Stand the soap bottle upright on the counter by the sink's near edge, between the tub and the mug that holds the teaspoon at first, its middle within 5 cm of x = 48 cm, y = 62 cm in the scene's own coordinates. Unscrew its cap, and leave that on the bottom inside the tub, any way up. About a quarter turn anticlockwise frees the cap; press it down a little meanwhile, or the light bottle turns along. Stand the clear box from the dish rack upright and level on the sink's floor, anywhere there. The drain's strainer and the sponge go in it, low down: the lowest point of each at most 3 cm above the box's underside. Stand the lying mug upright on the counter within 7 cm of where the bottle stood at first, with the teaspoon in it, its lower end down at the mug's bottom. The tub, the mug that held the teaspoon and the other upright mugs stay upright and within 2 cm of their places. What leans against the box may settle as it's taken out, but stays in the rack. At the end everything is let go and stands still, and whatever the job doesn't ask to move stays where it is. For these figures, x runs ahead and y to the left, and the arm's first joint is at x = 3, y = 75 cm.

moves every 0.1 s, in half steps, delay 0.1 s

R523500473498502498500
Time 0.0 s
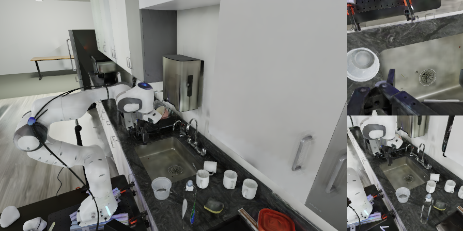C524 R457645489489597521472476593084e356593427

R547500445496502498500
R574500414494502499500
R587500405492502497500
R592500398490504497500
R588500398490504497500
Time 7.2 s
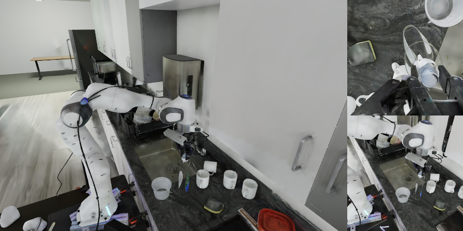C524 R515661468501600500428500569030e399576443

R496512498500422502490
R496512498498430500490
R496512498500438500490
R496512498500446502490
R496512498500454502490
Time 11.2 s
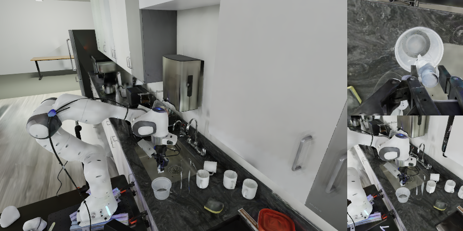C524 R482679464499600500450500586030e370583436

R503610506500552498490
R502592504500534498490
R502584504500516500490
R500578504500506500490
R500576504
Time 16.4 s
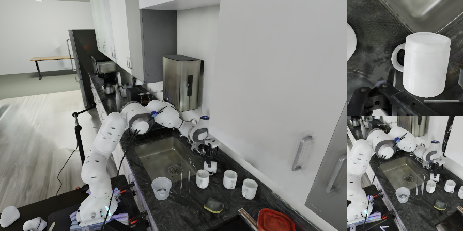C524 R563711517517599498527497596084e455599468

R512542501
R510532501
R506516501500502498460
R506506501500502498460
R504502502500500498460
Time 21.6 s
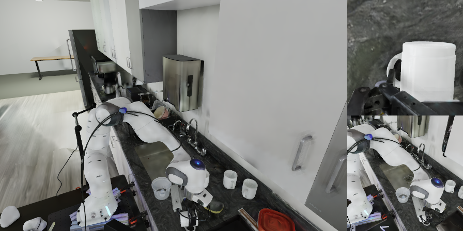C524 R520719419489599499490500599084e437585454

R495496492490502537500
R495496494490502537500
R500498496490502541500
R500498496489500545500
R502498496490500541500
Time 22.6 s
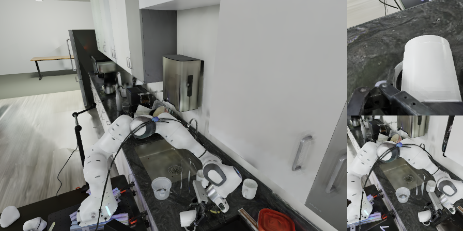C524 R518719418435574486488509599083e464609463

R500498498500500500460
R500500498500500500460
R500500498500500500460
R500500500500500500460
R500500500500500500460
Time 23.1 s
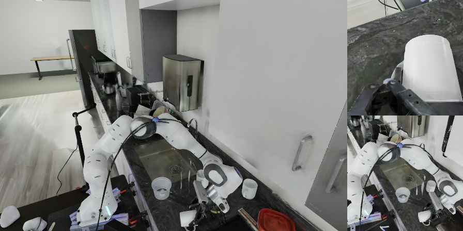C524 R518719418434574486489509599069e464609463

R500482500507492493490
R500464502514486484490
R498462502525480469490
R496476502532474462490
R494492501534472460490
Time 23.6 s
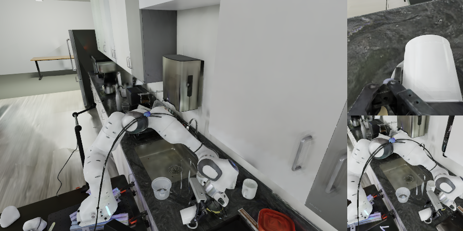C524 R519712418448585490476497597069e455599460

R496494502534472462490
R500488504534472462490
R500488504532474462490
R500492504529478467490
R501498506525480471490
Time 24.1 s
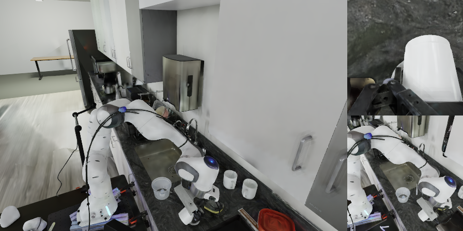C524 R519709418481598508449483584069e437585451

R503500506522482476490
R502500504520484478490
R500500504525480473490
R502500504533476464490
R502502504536474460490
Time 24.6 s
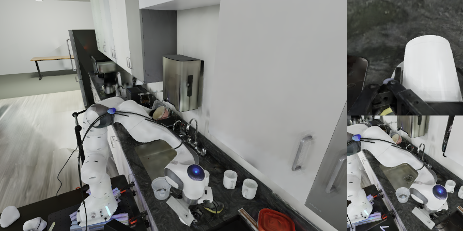C524 R519709420503595531427481565069e430582446

R502504502536472460490
R505504506536472462490
R508506501534472462490
R508504501531476467490
R508502501527480471490
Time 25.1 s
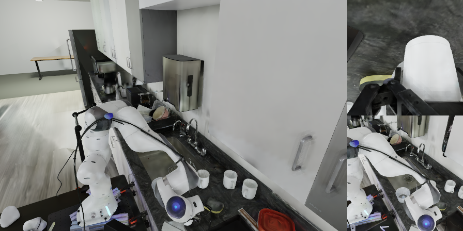C524 R518710420520578559409491541069e433584441

R506512501518486480490
R506522499512490485490
R504526504507496493490
R506522501
R506508497500500498515
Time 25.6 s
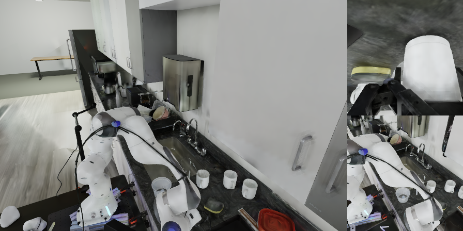C524 R518715421523567571405499532069e441589437

R504504498500500498515
R502504496500500500515
R502504498500502500509
R504502498
hold
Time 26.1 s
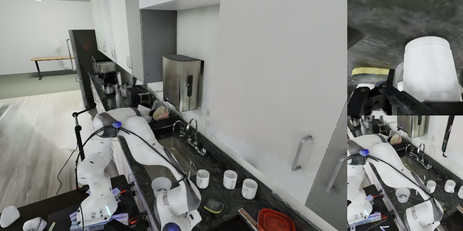C524 R519716421523567571405500531084e442589436

hold
R494482479
R488462459
R476436440
R473424436
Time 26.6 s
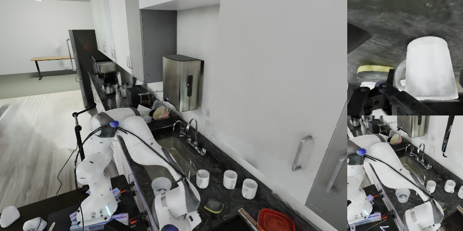C524 R517711415524567570405500532084e439588436

R477422476493500507500
R482424516483504510500
R487416568473506513494
R483412584469510515494
R483410590468510517491
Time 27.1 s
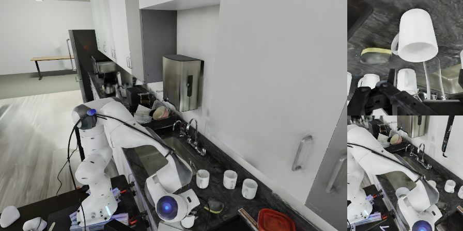C524 R513687419521579558407498536077e416579441

R485412588468510517500
R485414588468512517493
R487414586468512517500
R492420593467510513491
R496426597467510513495
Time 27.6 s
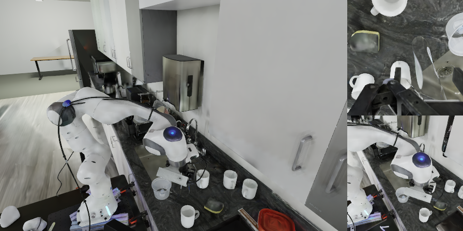C524 R511666441513593533411497545069e390576447

R505436604462512504485
R511442607457512496490
R516464613455514493478
R524478612453514493488
R535522603456508484486
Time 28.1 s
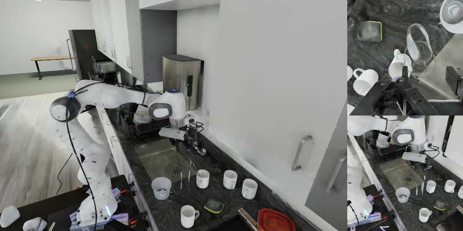C524 R513652470515599496416515552047e385577455

R542554594459504476500
R539590566467500471500
R537600550471498473500
R533590531478496478500
R529578529480498480500
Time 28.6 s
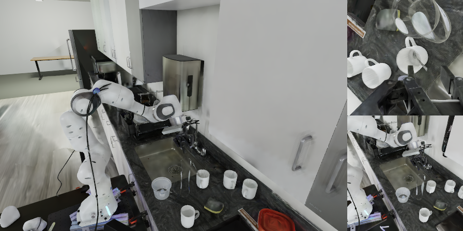C524 R523673491536586465423549542038e399576462

R522550520486500485500
R516540518489498487500
R511516505495500494500
R504504502
R502494498
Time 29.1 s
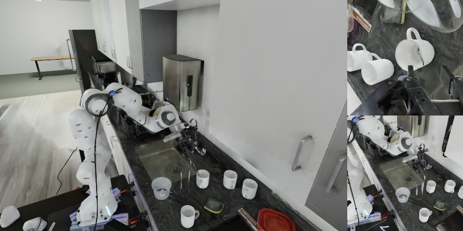C524 R526682495543580459427558537038e409577463

R500496498
hold
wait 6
R509520493498502496500
R519540488495506492500
R528554483497506492500
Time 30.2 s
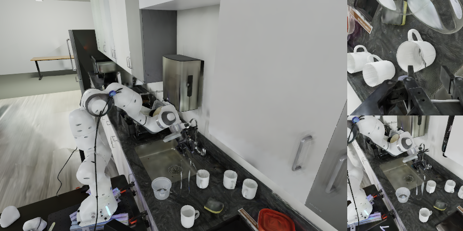C524 R527684493544579456430560538038e411577463

R532550481
R526532483
R521530486
R512516495500500498462
R508506499500500498462
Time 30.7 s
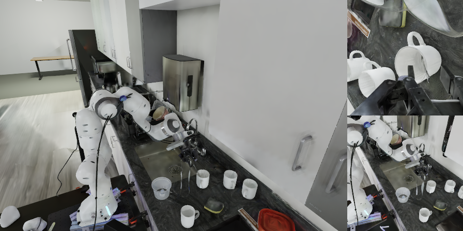C524 R532694489544578455431561539036e420579462

R504500504500500500464
R504500502500500500474
R504502500500500500484
R502502502500500500494
hold
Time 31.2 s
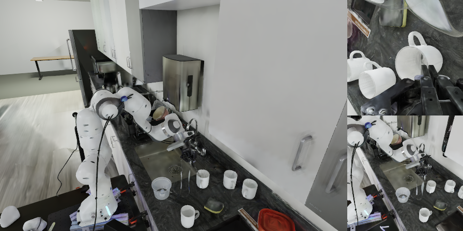C524 R532694489544578455431561538001e421579462

hold
hold
R496474502
R490444505
R481412508
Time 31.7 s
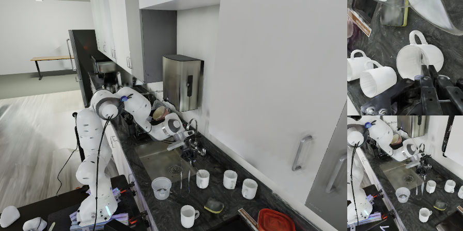C524 R533689490545578455431562538001e417578462

R473402511
R475404509
R479404506
R485416475508502501499
R492426446512504499499
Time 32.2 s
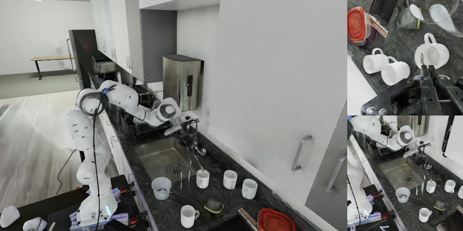C524 R528666491545578455432562539001e402576463

R500440407518506496499
R503450395522506496499
R490470382518508500499
R476484382512510501499
R455514394501512506499
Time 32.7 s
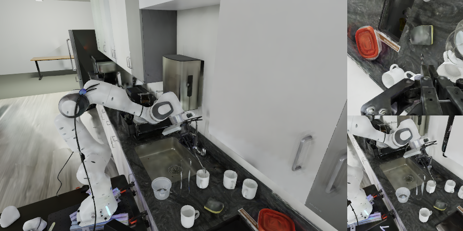C524 R527652465542583463437556553001e386577459

R443528395495512509499
R438540404491512509499
R440536406491512507499
R447532419493510507499
R457526432494508505499
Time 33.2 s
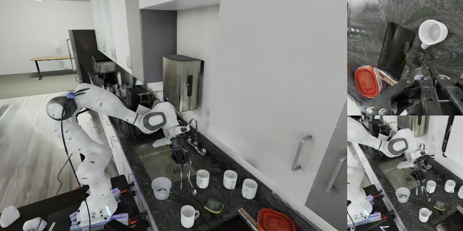C524 R513660438531583453439555557001e378579459

R471518453496504504499
R476514464498504502499
R488506483
R495500494
hold
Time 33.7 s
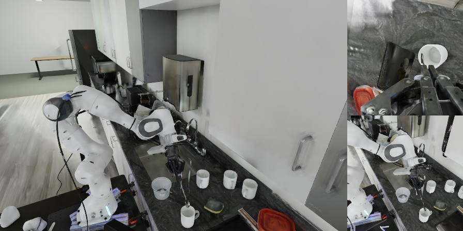C524 R507664428526583450440554559001e376580459

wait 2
R498524504
R498548504
R504572502
R512576495
R513574491
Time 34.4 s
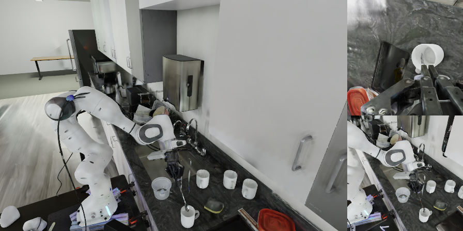C524 R507677429526583450440554559001e380578459

R511570491
R509554493
R508542495
R508528495
R506526495
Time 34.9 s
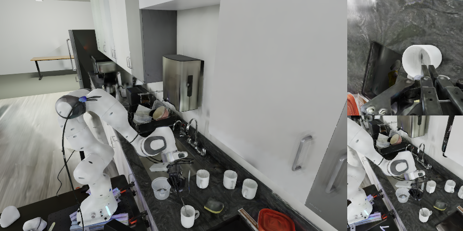C524 R509689427526583450440554559001e390576459

R504514498500500500532
R502504500500500500532
R502496502500500500530
R498500500500500500520
R498500500500500500511
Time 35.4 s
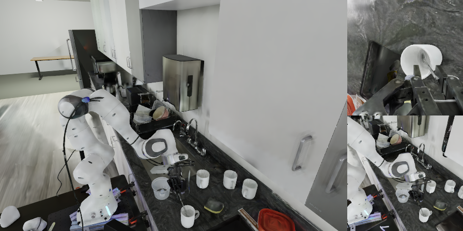C524 R510692427527583450440554558027e393576458

hold
hold
hold
R491478515
R485454528
R468430560504502502500
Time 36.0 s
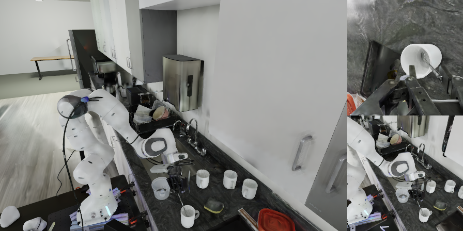C524 R509689428527583450440555558034e390577458

R456426583509502505500
R447444608519502508508
R444460618525504509508
R445472624527502511513
R447470624527502511506
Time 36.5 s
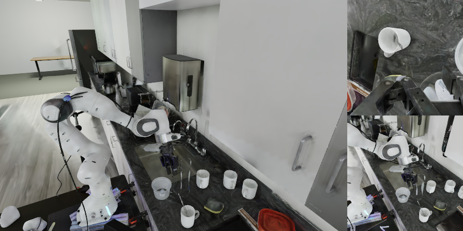C524 R497674454522590462439543567043e371581456

R445470626522504514507
R445474628516506514500
R446476634510506517500
R448478636508506521500
R450478636506506521500
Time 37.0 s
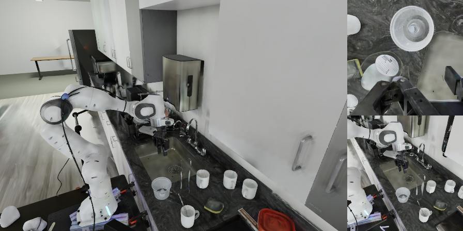C524 R482667488509597477437524574050e370581452

R450478638506506521500
R446480634508506519500
R448478634508506519500
R450478634506506519500
R450480638506506521500
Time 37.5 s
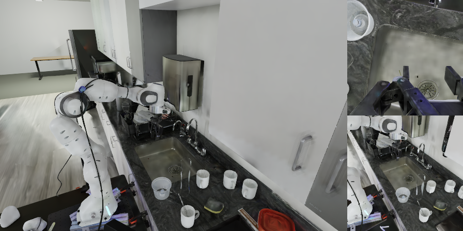C524 R467662523491598484438507578050e385577457

R452484640506506521500
R454484637506506519500
R458488639505506514500
R462492639505508510500
R466498636504510498500
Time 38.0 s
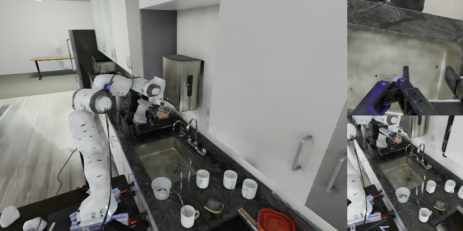C524 R453658563474596491443492581050e407578469

R474502635501512490500
R476506635501512486500
R480510637501514488500
R486514632501514488500
R485512626501512486500
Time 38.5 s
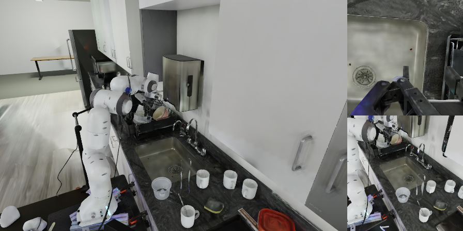C524 R446660595482598495451495587050e421585483

R487508606501510488500
R491506587499508490500
R497504565499506494500
R497504553500506496500
R501504526
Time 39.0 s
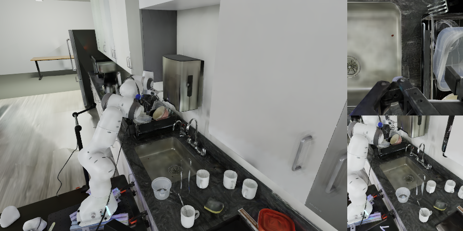C524 R442662619490600497457498590050e427598501

R505502508
R506502497
R504502498
hold
hold
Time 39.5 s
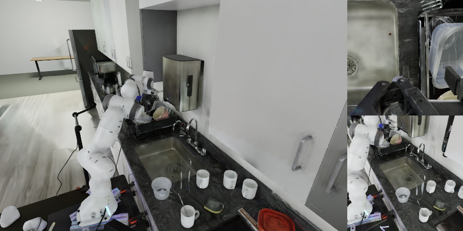C524 R442662621491600497458499591050e427602506

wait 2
R493522513494500501500
R489542525488498501500
R484562538484498504492
R486562536482500504492
R492550517490500503493
R493546507
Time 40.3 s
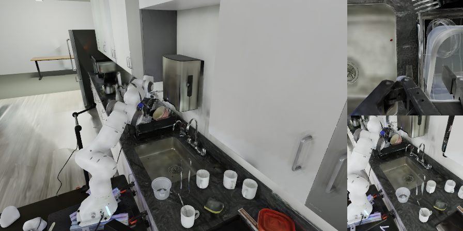C524 R439675626489598486457508590042e426615517

R497538494
R495532492
R494518499500500502460
R496506500500500500460
R500498500500500500461
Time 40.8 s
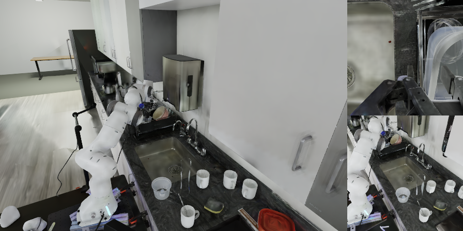C524 R438683626489598485456509590034e427616518

R500500500500500502471
R500502500500500502481
R500502500500500502491
hold
hold
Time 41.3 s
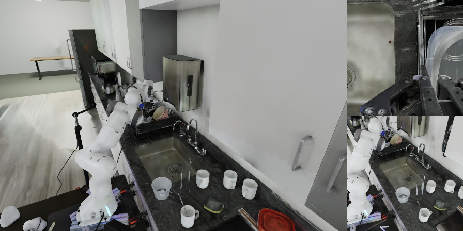C524 R438683626489598485457509590004e427614516

R502476496504500500500
R505448491508500499496
R515422468516498496496
R521418452517494494496
R535440426521488488496
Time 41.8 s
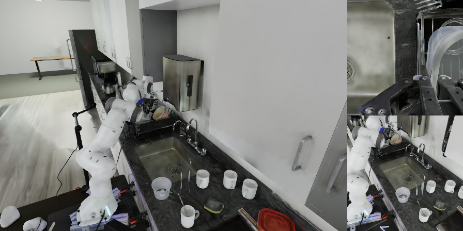C524 R440671623491599493455502590004e426606509

R524474445515490488496
R533482430516488484496
R550496418515488488496
R573504386513494493496
R571524388510496497496
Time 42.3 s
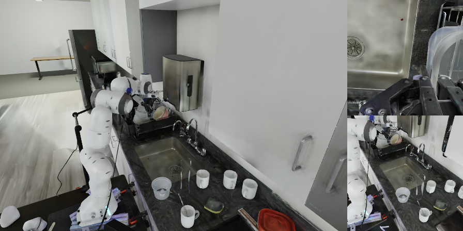C524 R452664604502600507446495584004e419585485

R568530402510496497496
R566532403510496495496
R568536400510494495496
R561558409512494495496
R556574418512496495496
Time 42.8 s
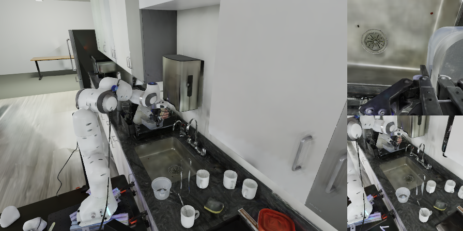C524 R470673578505599515442491581004e408578469

R544596435508498495496
R533606450
R520616476
R517622486
R508626495
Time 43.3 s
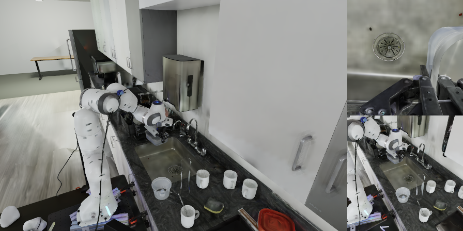C524 R479700564507598519441488580004e413579470

R506624497
R504622500
R506618501
R506602501
R506586501
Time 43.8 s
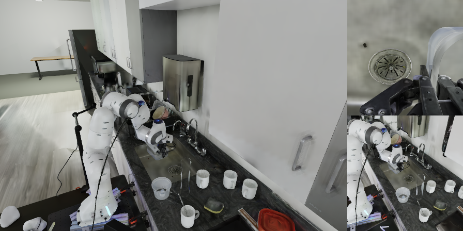C524 R479732563507598519441488580004e432588481

R506560501
R504548502
R504522502
R504506502
R504494500
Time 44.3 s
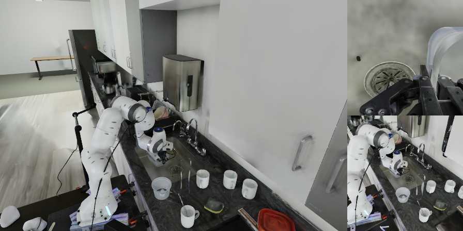C524 R480746563507598520441488580004e440596489

R502496498
hold
hold
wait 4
R500518500
R500538500
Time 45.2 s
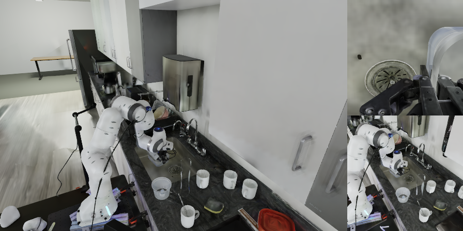C524 R480745563508598519441489580004e440596489

R502544502
R505536506
R504522504
R500520504
R500514504500500500531
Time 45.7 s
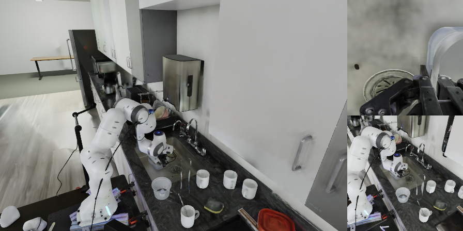C524 R480753563507598519441489580004e442601493

R502506504500500500531
R502500502500500500529
R500502500500500500520
R500502500500500500510
hold
